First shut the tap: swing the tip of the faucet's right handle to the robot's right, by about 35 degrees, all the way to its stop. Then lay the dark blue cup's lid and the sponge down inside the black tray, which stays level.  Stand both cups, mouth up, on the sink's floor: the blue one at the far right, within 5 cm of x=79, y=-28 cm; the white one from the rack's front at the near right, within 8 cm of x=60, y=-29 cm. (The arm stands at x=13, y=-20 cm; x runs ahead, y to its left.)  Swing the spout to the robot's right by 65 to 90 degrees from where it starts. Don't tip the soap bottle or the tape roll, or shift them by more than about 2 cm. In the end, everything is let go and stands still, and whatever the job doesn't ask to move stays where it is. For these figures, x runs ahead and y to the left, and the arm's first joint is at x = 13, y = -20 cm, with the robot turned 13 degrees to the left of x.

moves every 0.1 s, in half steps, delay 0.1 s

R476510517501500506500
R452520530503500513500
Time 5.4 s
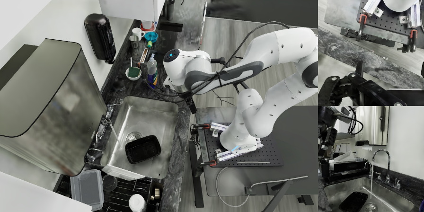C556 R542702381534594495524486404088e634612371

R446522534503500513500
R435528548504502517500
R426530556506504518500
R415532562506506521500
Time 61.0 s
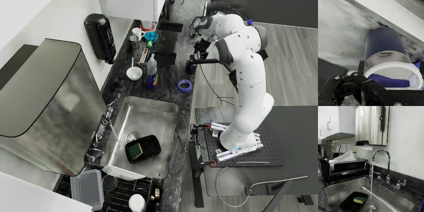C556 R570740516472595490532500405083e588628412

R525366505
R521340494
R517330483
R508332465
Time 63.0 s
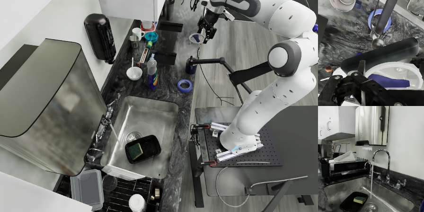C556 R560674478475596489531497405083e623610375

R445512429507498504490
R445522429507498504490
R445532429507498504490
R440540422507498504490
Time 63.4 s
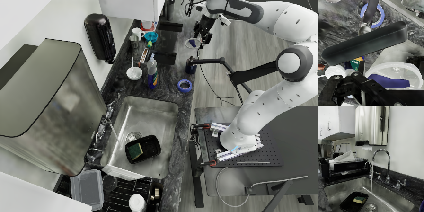C556 R553676468477597489531497405083e627610371

R448536434506498505490
R450540435507498504490
R451546434507500504490
R447554428507500504490
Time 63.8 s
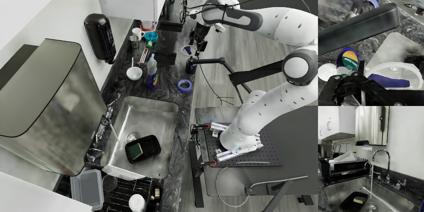C556 R546682458479597490531497405083e630611367

R454546439506498505490
R455550438507498504490
R455552438507498504490
R451560431507500504490
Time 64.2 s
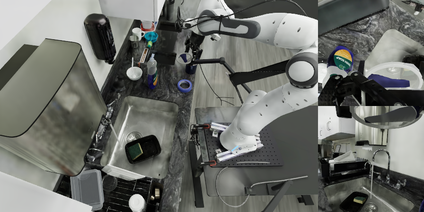C556 R540689450481598491531497405083e631611366

R459548440506498505490
R459552440507498504490
R460554439507498504490
R456562433506500502490
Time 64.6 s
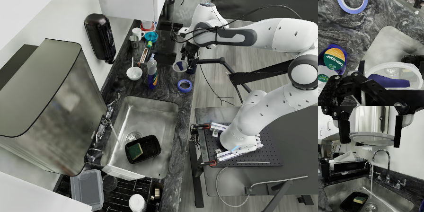C556 R536695443482598491531497405083e631611365

R463550444505500504490
R462552443505500504490
R460556441506500505490
R455564435507498504490
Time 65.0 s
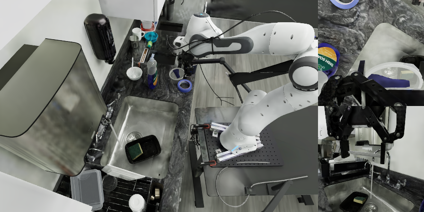C556 R531703436484598492531497405083e631611365

R462554443505498504490
R460556441
R459560443503500503490
R453568438
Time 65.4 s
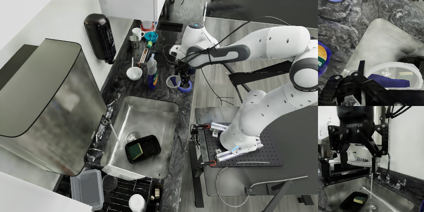C556 R527710428485599493532498405083e629610365

R458558447
R456562443503500503490
R454564442
R451570434502500504490
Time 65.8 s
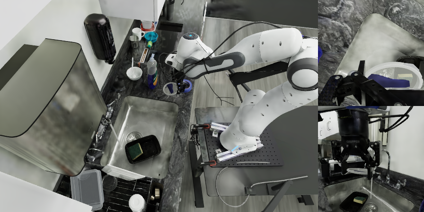C556 R522718421487599495532499405082e626610366

R458558445
R459560443500502503490
R457562442
R454570434500502503490
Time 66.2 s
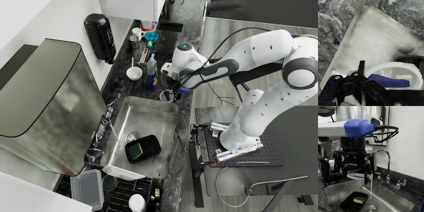C556 R517726414489599496532500405082e620609367

R460560444
R460562441
R459564440500502503490
R455570435
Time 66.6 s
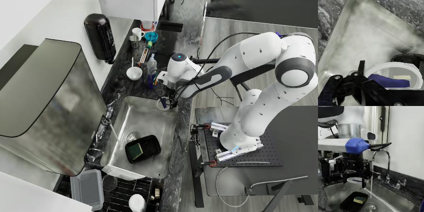C556 R512735405490599497532500405082e612609369

R463560444500502503490
R463564444499500502490
R462566443
R457570436499502502490
